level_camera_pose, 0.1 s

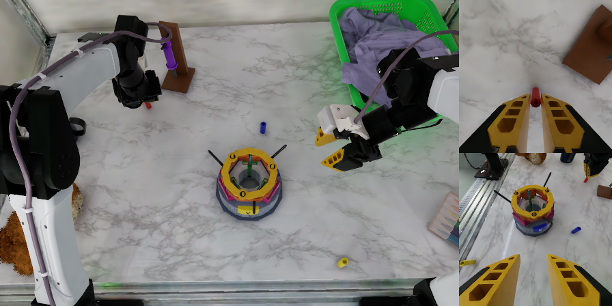R 152 570 286, -73 67 -11, -16 -1 99, 36. L -239 667 490, -6 96 26, 97 -1 25, 13. Camera 696, -4 89 45, 100 5 0
R538642321427567489484499599036 L440667372494596526597499525013

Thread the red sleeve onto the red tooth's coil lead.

L440666372494597525597500525000
